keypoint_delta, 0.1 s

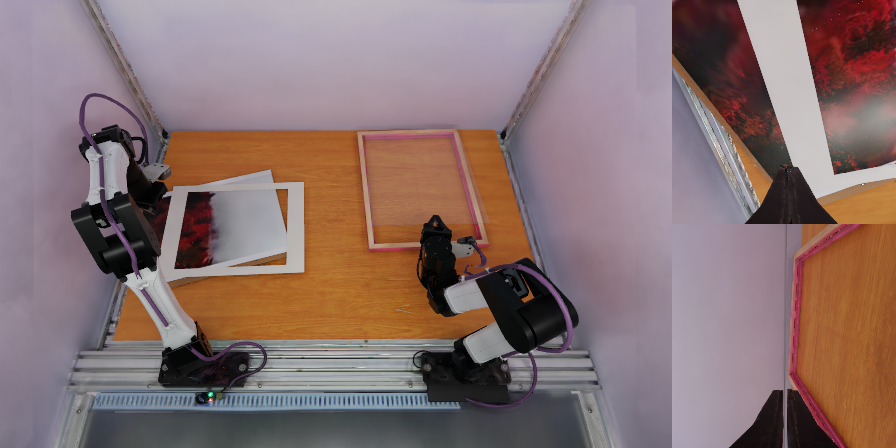R 262 842 505, 20 20 96, 5 98 -21, 1. L -466 839 534, -1 100 -1, 98 1 -22, 0. Camera 967, 1 86 51, 100 -1 0

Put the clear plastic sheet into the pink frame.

R531501508482502502483493504
